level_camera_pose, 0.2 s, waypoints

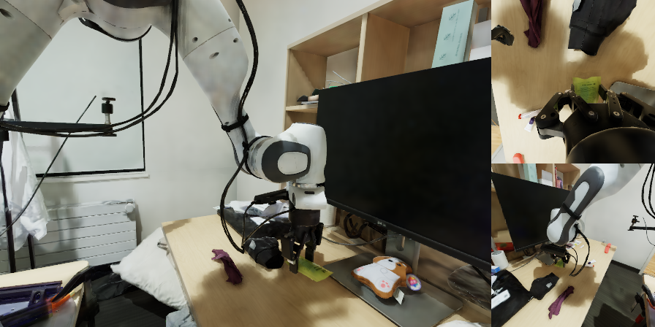R 147 335 552, 1 100 1, 76 -1 65, 59. Camera 387, 0 15 99, 100 -2 0
R537584388501600501576499565059

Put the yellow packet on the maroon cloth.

R536582387500600500577500564019
